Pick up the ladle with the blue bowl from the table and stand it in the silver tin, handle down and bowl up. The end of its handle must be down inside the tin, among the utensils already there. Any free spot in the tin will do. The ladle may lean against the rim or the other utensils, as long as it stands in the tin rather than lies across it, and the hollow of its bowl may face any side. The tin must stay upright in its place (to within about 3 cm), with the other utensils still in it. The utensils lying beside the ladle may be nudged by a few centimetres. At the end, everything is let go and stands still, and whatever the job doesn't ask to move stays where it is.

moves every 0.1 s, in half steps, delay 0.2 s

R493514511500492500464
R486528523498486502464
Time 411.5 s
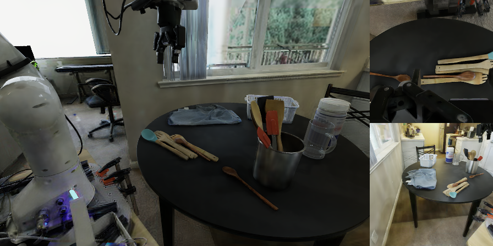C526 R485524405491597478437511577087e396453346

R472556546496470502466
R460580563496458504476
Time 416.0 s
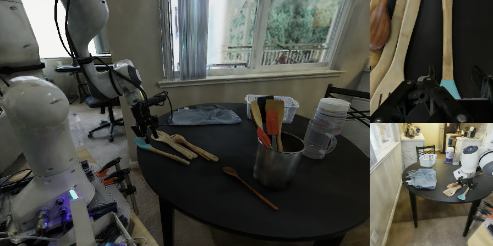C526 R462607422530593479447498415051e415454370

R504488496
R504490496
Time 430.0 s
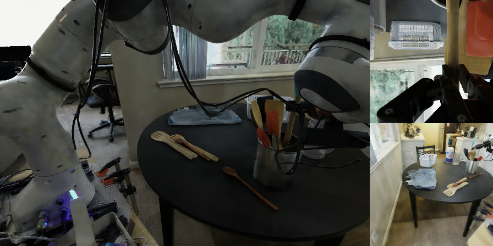C526 R588559388509543590401498511018e475491364

R515574491
R519554492
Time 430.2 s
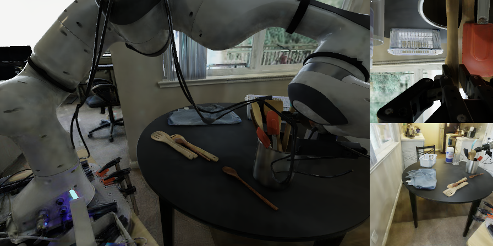C526 R587567388509545589401498511017e476493365

R521540492500504496490
R523530490502506496490
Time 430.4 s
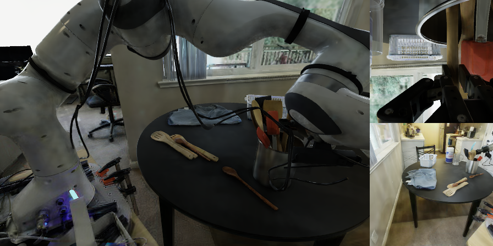C526 R587572388509545589401498511017e477494365

R525524490502506496490
R525516492502506496490
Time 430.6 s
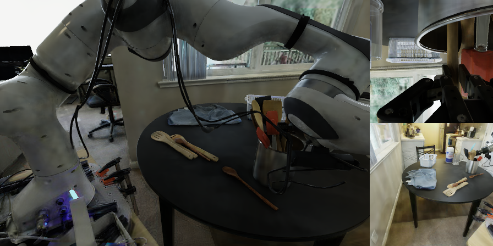C526 R586574388508546589401498511017e478495365

R525512492502506496490
R525508492502506496490
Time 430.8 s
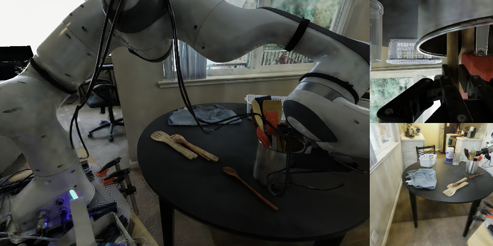C526 R586575388508546589401498511017e478495365

R525506492502506496490
R525506492502506496490
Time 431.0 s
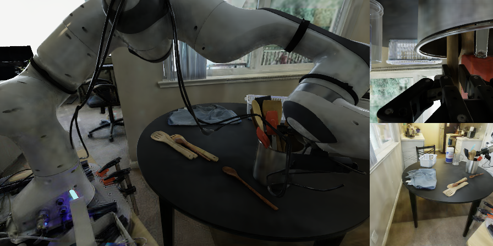C526 R586575388508546589401498511017e478496365

R521506494
R516506495
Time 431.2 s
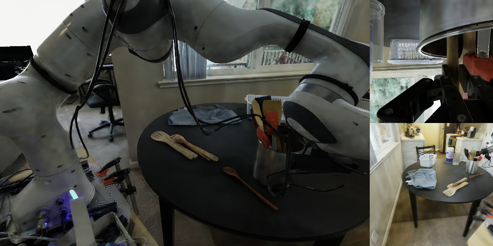C526 R587575387510545589401498512017e478496365

R512504499
R508502501
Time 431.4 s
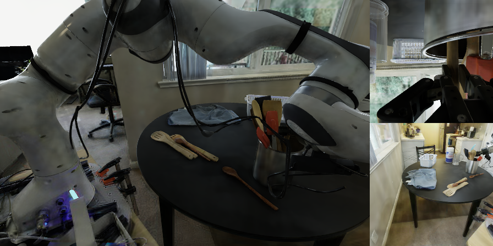C526 R589576387512544589401499513017e478496364

R504500502
hold
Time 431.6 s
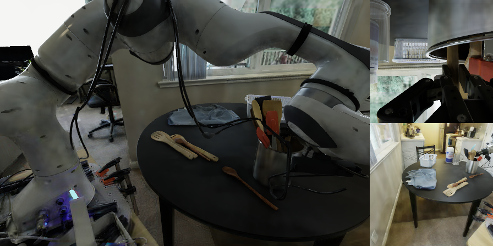C526 R589576387512544589401499513017e479497364

hold
hold
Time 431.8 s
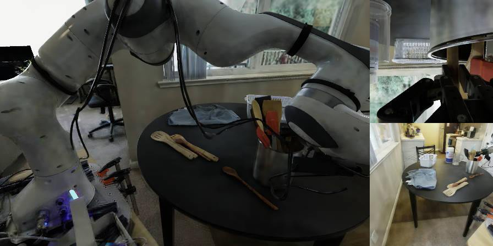C526 R590576387512544589401500513017e479497364

hold
hold
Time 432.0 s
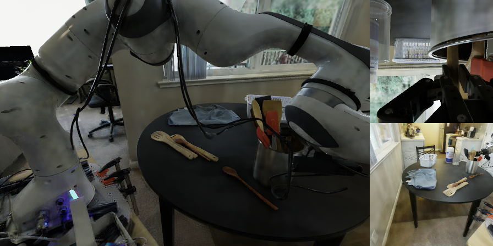C526 R590576387512544589401500513017e479497364

R498500500500500500528
R498500500500500500528
R498500500500500500528
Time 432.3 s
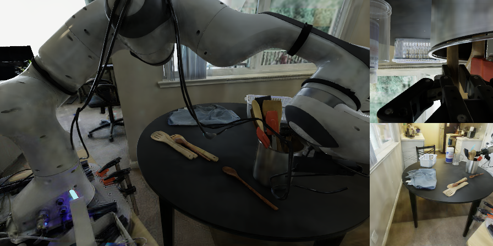C526 R590576387512544589401500513017e479497364

R498500500500500500521
R498500500500500500512
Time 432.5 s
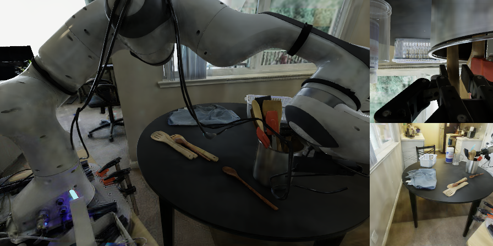C526 R590576387512544589401500513033e479497364

hold
hold
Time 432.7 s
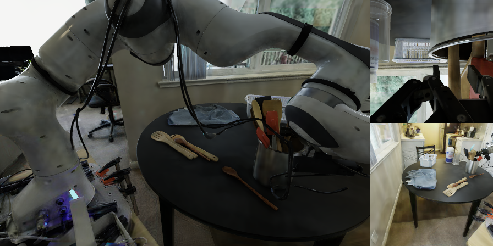C526 R590576387512544589401500513046e479497364

hold
hold
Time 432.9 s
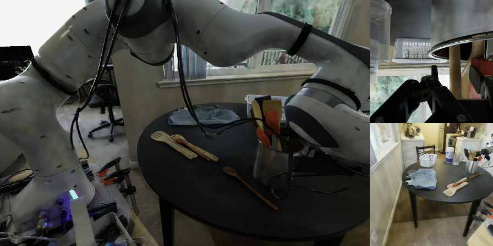C526 R590576387512544589401500513046e479497364

hold
hold
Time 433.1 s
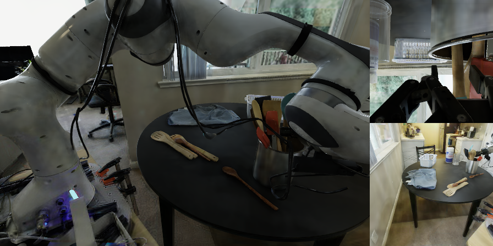C526 R590576387512544589401500513046e479497364

hold
hold
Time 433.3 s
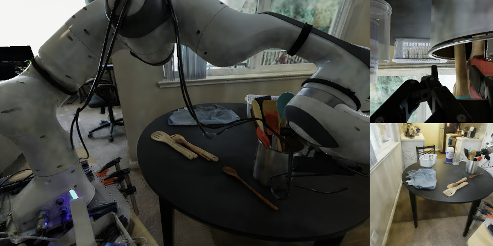C526 R590576387512544589401500513046e479497364

R497492488
R494486475
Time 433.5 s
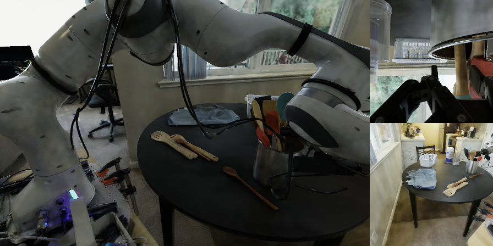C526 R590576387512544589401500513046e479497364

R491472449
R486458428
R480442412
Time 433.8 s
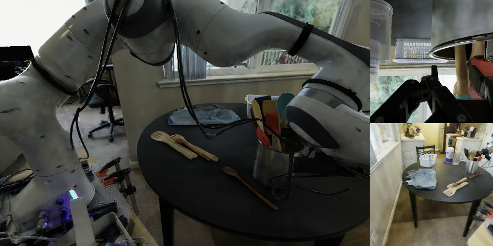C526 R590576384513544589401500514046e479497363

R475432403
R474434409500494502500
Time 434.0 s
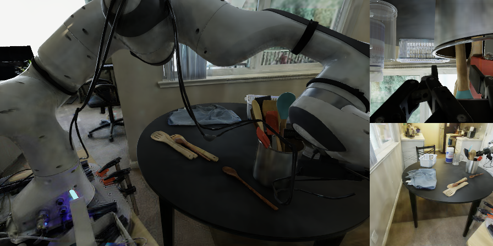C526 R590573378514544589401500516046e479496360

R475440417500494502500
R477454440500494502500
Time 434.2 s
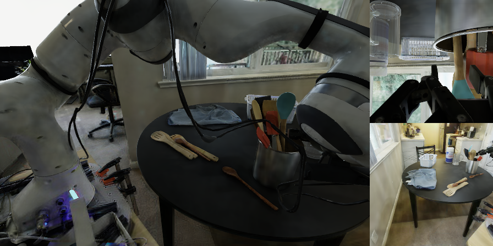C526 R589568370515544589401501516046e478495357

R480466458498494504500
R484478480498494504500
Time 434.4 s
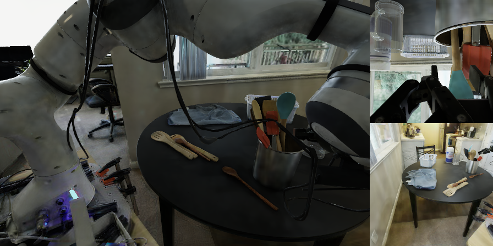C526 R588565364515543589401501516046e478494354

R486486497498492504500
R488490503497492506500
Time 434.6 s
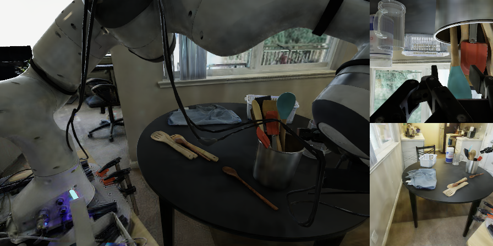C526 R588563361515544589401502516046e478494352

R488492505497494506500
R488492503499494506500
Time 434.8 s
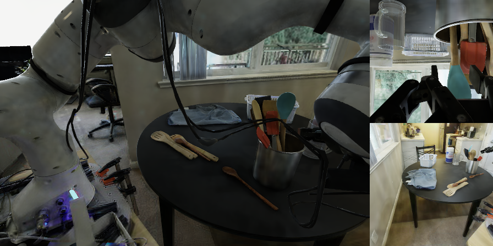C526 R587563361515544589401502516046e478493352

R488494503499494506500
R492494501500496504500
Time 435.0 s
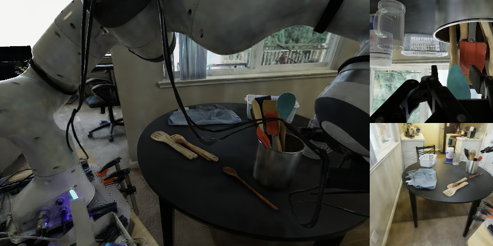C526 R587563361514544589401502515046e478493352

R496496498
R498498496
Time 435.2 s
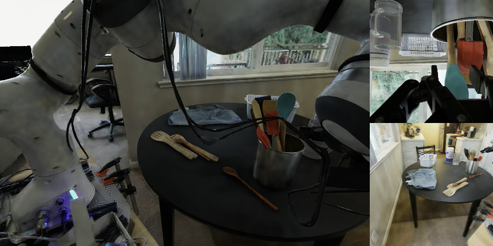C526 R586562362512544589401500513046e478493352

R498498496
hold
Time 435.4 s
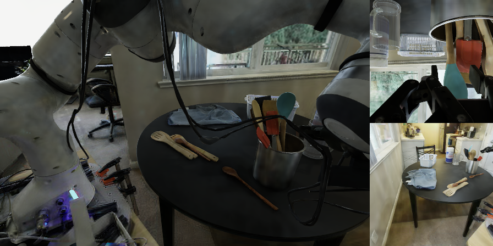C526 R586562362512544589401500513046e478493352

hold
hold
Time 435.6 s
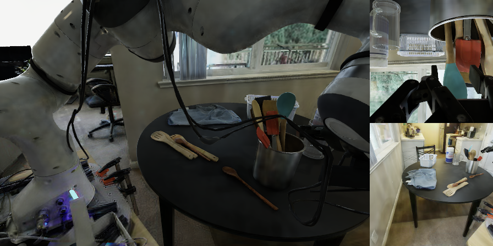C526 R586562361512544589401500513046e478493352

hold
hold
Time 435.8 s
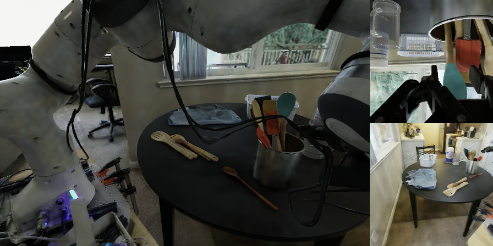C526 R586562361512544589401500513046e478493352

hold
hold
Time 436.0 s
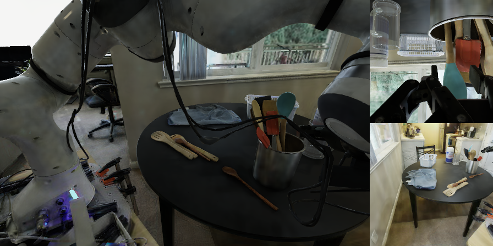C526 R586562361512544589401500513046e478493352

hold
hold
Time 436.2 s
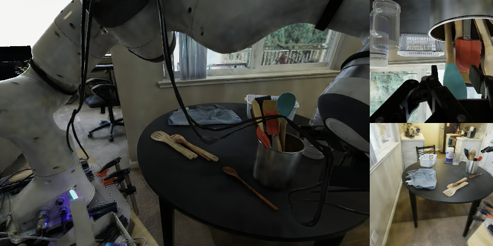C526 R586562361512544589401500513046e478493352

hold
hold
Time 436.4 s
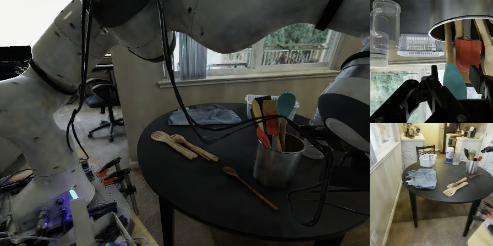C526 R586562361512544589401500513046e478493352

hold
hold
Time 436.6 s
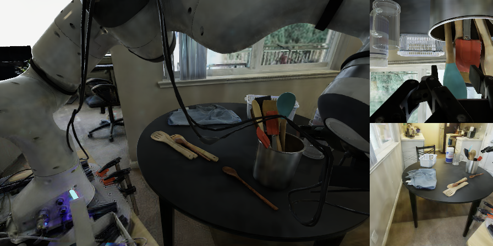C526 R586562361512544589401500513046e478493352

hold
hold
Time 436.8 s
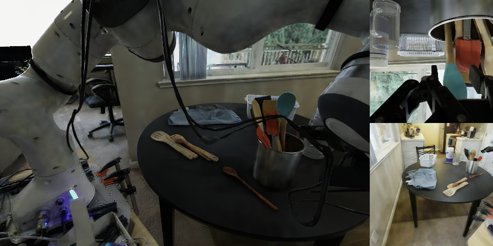C526 R586562361512544589401500513046e478493352

done
